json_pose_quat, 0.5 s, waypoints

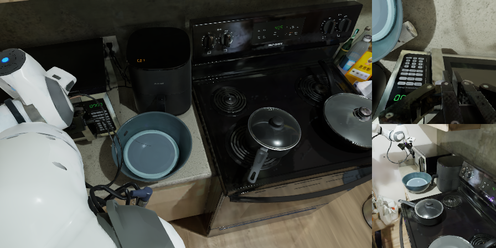R 651 228 266, 28 4 -96, -11 99 1, 10. Camera 139 -34 887, 56 -13 -82, -23 -97 0
{"arm": {"position": [0.651, 0.228, 0.266], "rotation": [0.141, -0.053, 0.989, 0.012], "gripper": 0.010}}

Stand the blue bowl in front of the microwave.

{"arm": {"position": [0.616, 0.160, 0.251], "rotation": [0.116, -0.041, 0.991, 0.044], "gripper": 0.013}}
